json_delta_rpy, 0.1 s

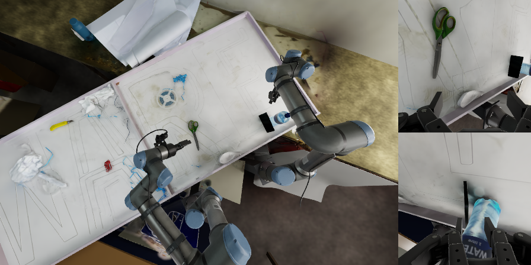R 462 -501 150, -56 29 -78, 0 -94 -34, 33. L 431 167 253, -2 -65 -76, 6 -76 65, 87. Camera 376 98 1149, 10 -4 -99, -41 -91 -1

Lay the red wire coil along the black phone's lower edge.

{"right": {"position": {"x": 2.3, "y": -2.1, "z": 3.0}, "grip": 0.38}, "left": {"position": {"x": 1.5, "y": 4.8, "z": -1.2}, "rotation": {"roll": 0.3, "pitch": 0.1, "yaw": -0.2}}}
